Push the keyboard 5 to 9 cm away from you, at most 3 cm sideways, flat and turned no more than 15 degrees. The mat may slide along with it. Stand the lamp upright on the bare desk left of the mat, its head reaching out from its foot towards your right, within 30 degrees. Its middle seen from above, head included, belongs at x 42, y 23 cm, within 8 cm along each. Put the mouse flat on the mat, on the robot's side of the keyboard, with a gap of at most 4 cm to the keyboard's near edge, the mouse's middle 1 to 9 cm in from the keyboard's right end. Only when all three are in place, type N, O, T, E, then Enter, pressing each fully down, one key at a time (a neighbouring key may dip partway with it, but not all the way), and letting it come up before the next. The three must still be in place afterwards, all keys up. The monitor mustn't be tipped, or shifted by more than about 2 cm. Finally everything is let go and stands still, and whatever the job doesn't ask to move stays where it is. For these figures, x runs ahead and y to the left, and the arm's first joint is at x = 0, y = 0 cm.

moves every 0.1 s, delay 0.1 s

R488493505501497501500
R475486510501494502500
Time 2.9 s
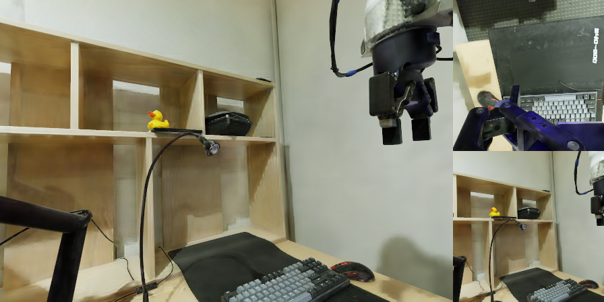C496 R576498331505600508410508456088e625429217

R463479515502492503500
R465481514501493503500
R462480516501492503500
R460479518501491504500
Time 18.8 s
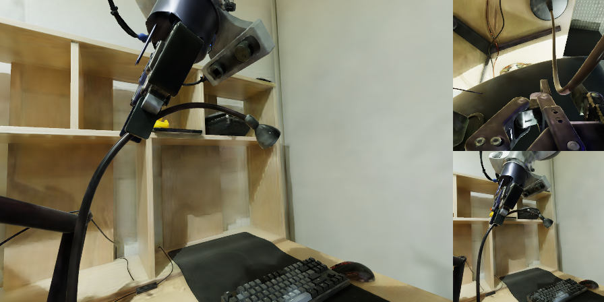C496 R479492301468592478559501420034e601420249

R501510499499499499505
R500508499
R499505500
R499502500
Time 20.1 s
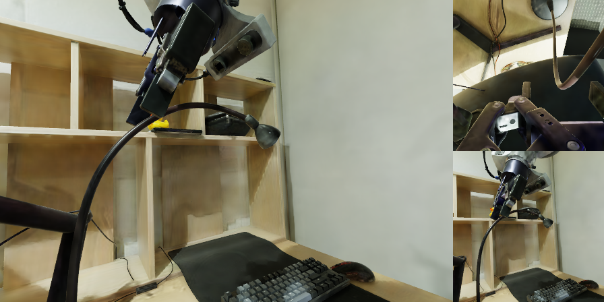C496 R481486303467592477560501420071e602420249

R517472508500500497511
R511491503500499496500
R508500501500499495500
R508502501500499496500
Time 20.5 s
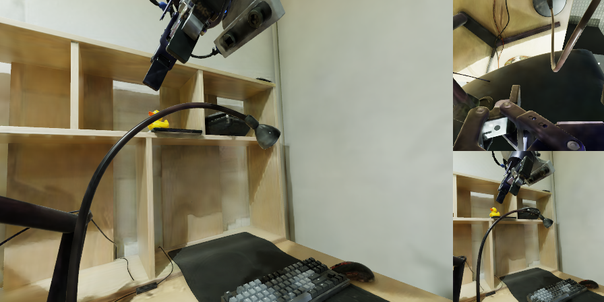C496 R484476305466591477559502420087e604420248

R507501501500499496500
R506500502501500496500
R503499502
hold
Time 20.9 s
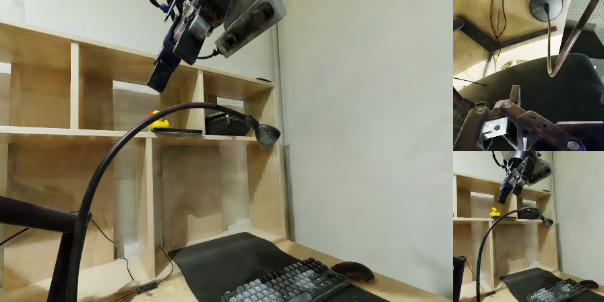C496 R486477306469592477560501420087e603420248

hold
hold
hold
hold
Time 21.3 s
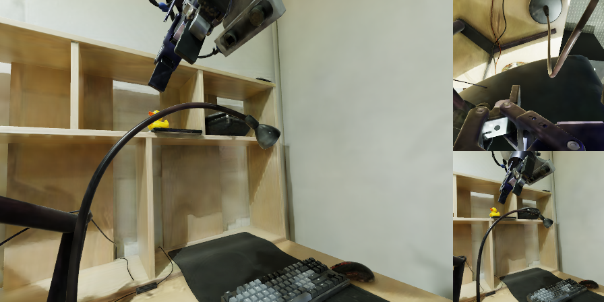C496 R486477306470593478560500420087e603420249

hold
hold
hold
R513499508499504499500
R526497516499509498500
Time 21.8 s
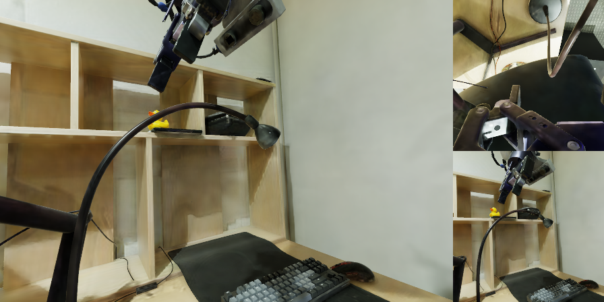C496 R486477306470593477560500420087e603420249

R538496522499513497500
R534495518500511498500
R538496516500512498500
R540498515500513497500
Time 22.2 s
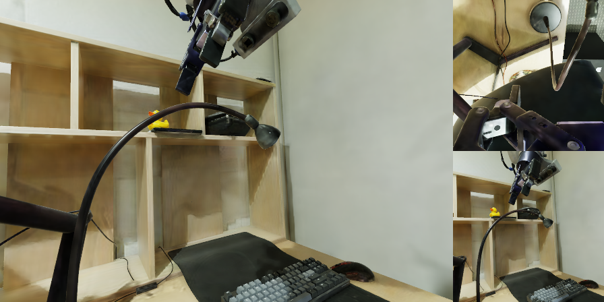C496 R493475313470593480551497414087e605420248

R545499517500514497500
R538500513500511498500
R539501514500512498500
R540502515500513497500
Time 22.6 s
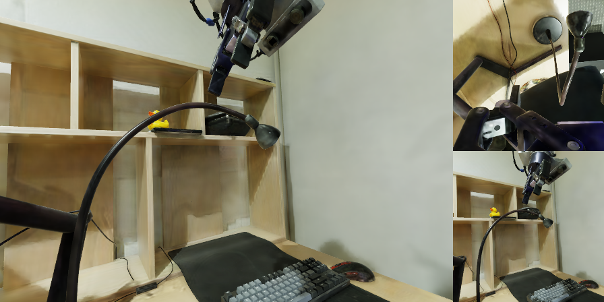C496 R504474320471594483539495408087e608420246

R544503518499515496500
R535503512499512497500
R535506513500512497500
R536509515500513497500
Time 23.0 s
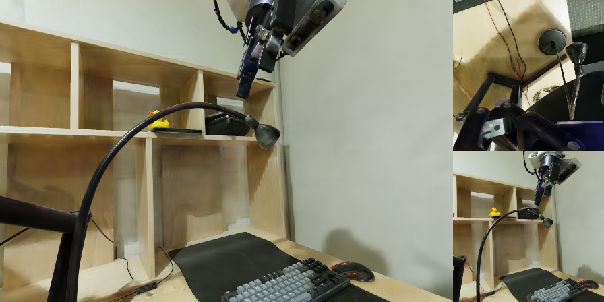C496 R514473326472595486527493404087e610420244

R540511519500515497500
R542515522500516497500
R541518523500517496500
R539521523500517496500
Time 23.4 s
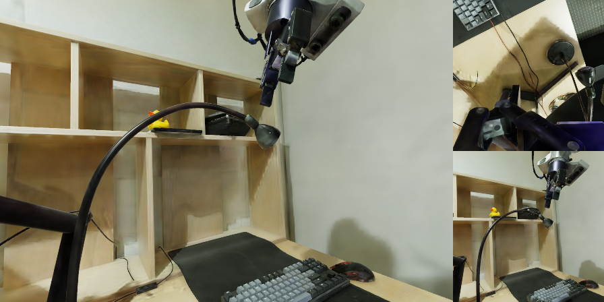C496 R525476334475596489512492401087e611420243

R535524523500517497500
R532527525501517497500
R530530527501517497500
R521524520502512498500
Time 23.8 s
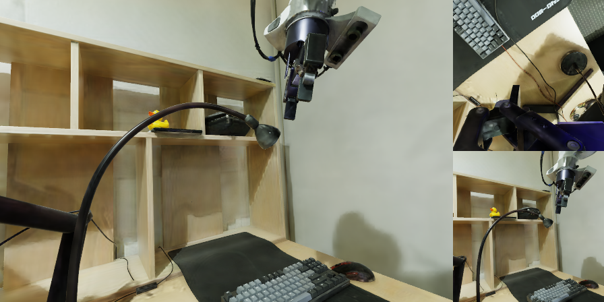C496 R536482341478597491494490401087e612420243

R518527520502512498500
R518531522502513498500
R521536525501515497500
R517529520501512498500
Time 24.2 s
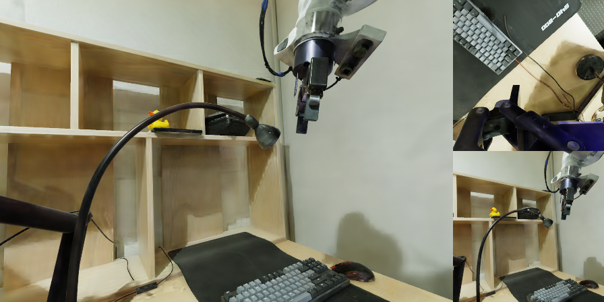C496 R542489348480598494481490402087e611420245

R516532520501512498500
R515535520502513498500
R517540522502515497500
R517545521501516496500
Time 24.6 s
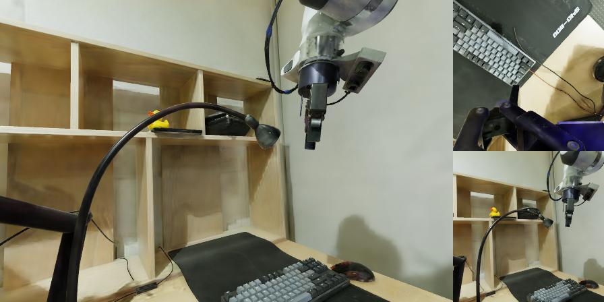C496 R546497354483598495469490406087e609420248

R515548521501517496500
R513549520501517496500
R509536514501512498500
R507536512501512498500
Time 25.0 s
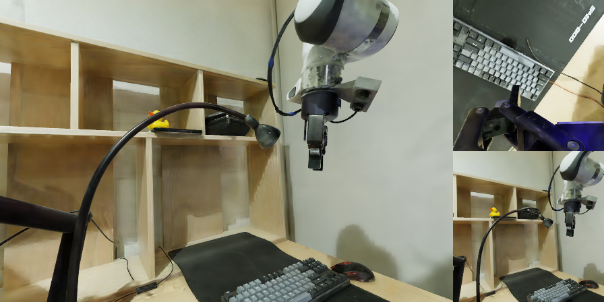C496 R551510360487599497453491412087e606420253

R506538512502513497500
R507544513502515496500
R505537509502512497500
R504540509501512497500
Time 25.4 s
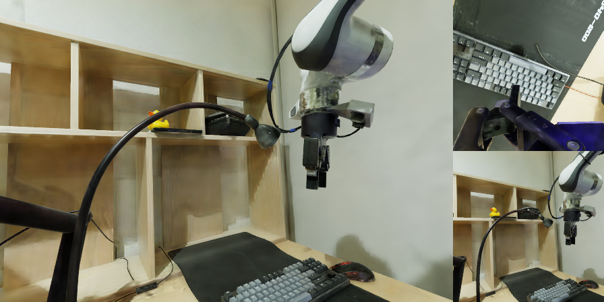C496 R552520364490599498442492419087e603420258

R504542510501513497500
R505547511501515497500
R504539509502512498500
R504540509502512498500
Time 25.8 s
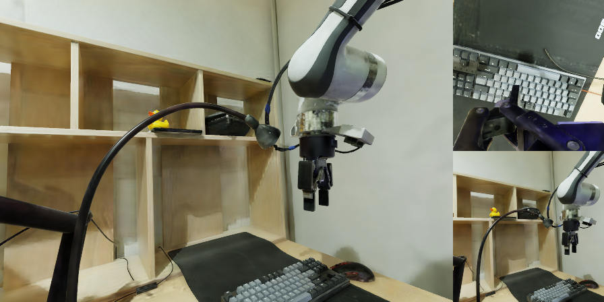C496 R553532367493600498432494427087e600422264

R504542509501513497500
R505546510501515497500
R504538508501512497500
R504540508501511498500
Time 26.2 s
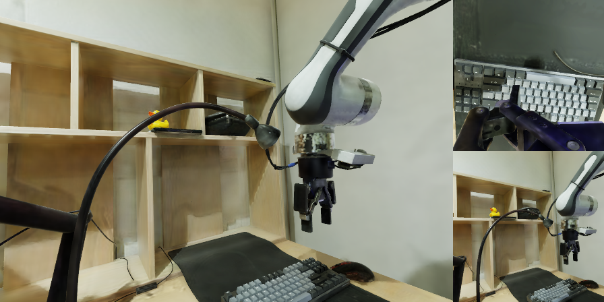C496 R553544369497600498423497436087e596423271

R503542508501511498500
R503544509501511498500
R503536508501509499500
R502533506502505500500
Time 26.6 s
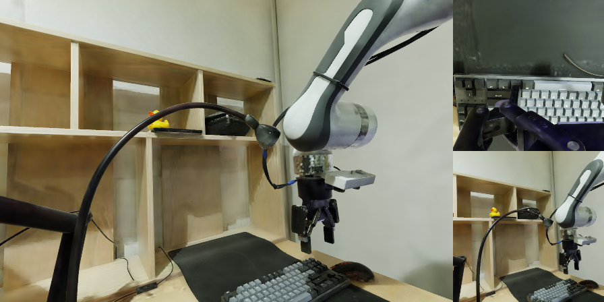C496 R554556371500600498417499445087e593426278

R502528505502503500500
R502525504
R502522503
R502519502
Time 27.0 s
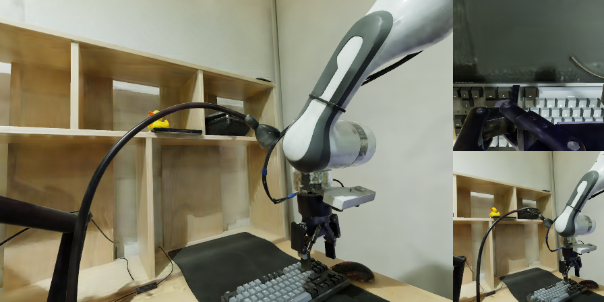C496 R554564372501600498415500447087e590429283

R501516502
R501513502
R501511502
R501511501
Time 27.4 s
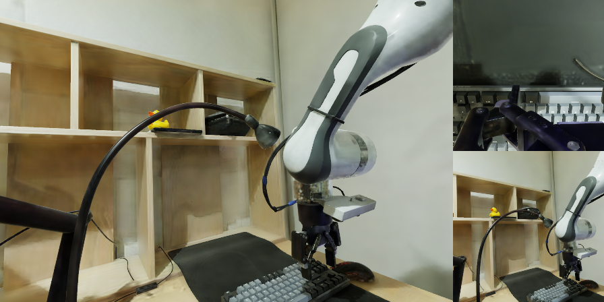C496 R554569372501600498415500447087e589431286

R501511501
R501509501
R501506501
R501504501
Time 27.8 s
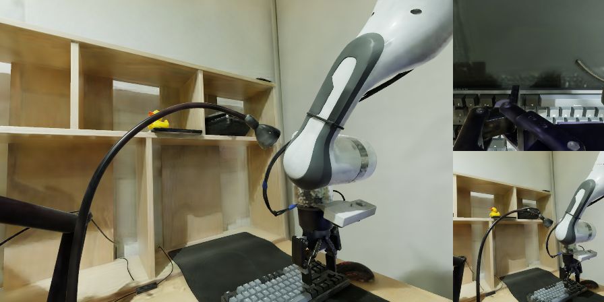C496 R554571372501600498415500447087e588432287

R501502501
hold
hold
R502501499
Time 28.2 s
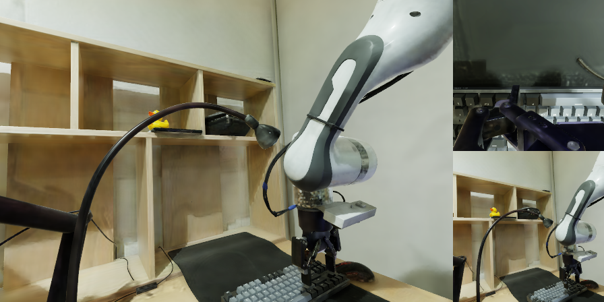C496 R554572373501600499415500447087e588432288

R501501497
R501501497
R500500497
R500499498
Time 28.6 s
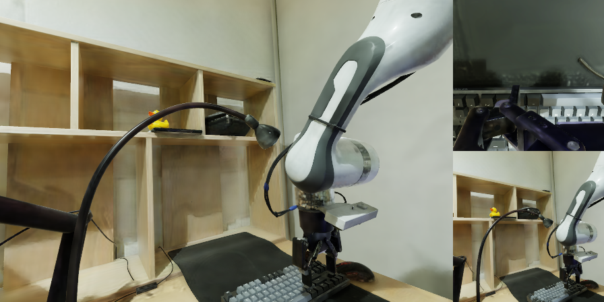C496 R554572373500600500415500448087e588432288

R500498499
R501498499
R501498499
R507511503
R514524507
R514526508
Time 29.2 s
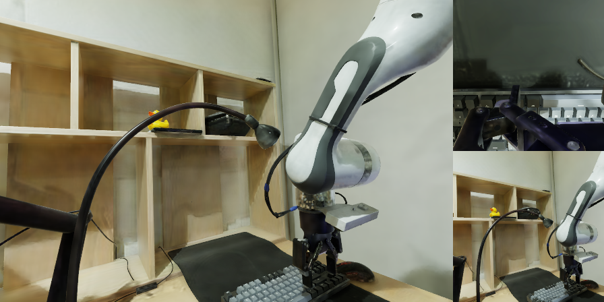C496 R555573373500600500414500448087e588432289

R511537507
R505543506
R501543504
R499541504
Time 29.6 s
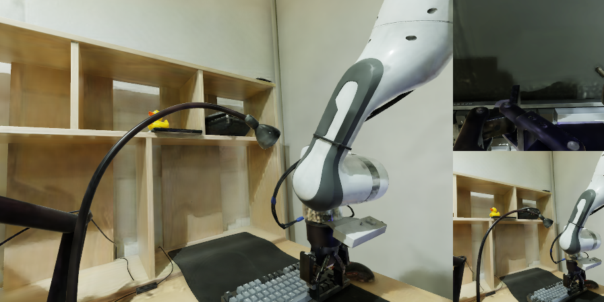C496 R559582373500600500414500450087e587435293

R498536505
R498532507
R497522510
R496514512
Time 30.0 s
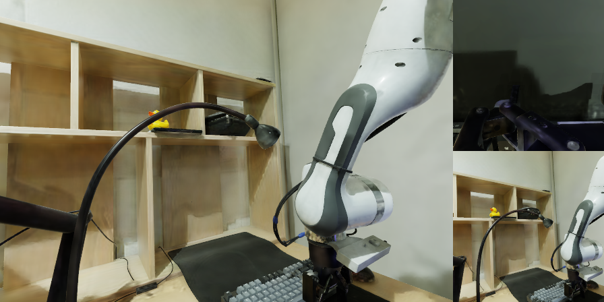C496 R559592372501600500414501449087e585440299

R495508514
R494505514
R492503517
R490502520
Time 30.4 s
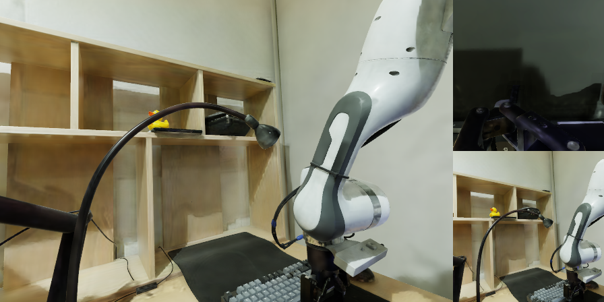C496 R558593375500600501414501449087e584442301

R487503523
R485505525
R483507525497499500500
R482508526497499500500
